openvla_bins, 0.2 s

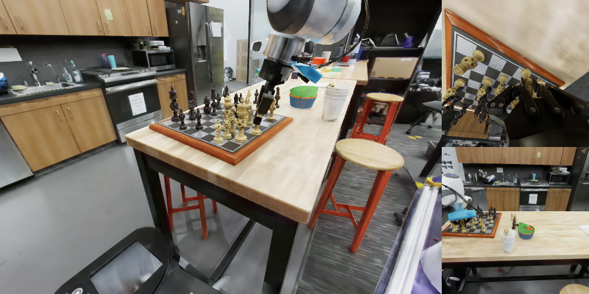R 109 -83 567, -24 84 49, -15 46 -87, 25. Camera 273, -2 -87 -49

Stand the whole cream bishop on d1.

128 128 128 129 128 128 0
